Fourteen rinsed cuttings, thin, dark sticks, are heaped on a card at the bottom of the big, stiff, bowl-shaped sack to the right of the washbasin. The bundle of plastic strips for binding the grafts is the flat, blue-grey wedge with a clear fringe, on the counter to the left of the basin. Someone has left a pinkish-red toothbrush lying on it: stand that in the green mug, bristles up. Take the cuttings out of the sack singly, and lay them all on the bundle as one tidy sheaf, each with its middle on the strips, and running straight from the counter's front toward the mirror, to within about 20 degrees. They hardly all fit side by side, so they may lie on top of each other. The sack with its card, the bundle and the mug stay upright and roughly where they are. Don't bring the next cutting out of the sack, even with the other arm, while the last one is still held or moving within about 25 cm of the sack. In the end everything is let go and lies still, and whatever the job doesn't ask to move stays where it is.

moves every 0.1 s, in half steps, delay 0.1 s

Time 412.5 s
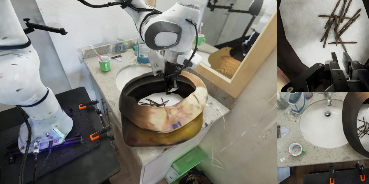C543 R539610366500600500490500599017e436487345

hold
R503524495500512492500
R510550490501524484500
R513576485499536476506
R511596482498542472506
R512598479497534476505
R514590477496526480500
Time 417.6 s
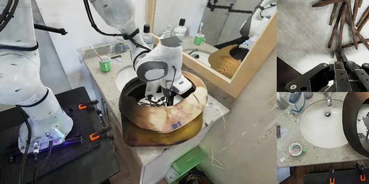C543 R546635362517599498515499599004e450494350

R462378512499478515497
R465374507498468521497
R471378506499464523497
R477384507499464525497
R485414505499474516497
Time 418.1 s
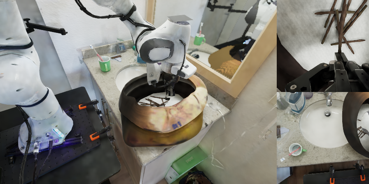C543 R541618365505600500499500600004e440489347

R492442502500486510497
R493466497501494504497
R493476493
R494476493
R494476493
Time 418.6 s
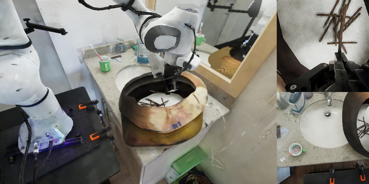C543 R540612366501600500490500599004e437488346

R494476493
R497480495
R497486496
R498494498
hold
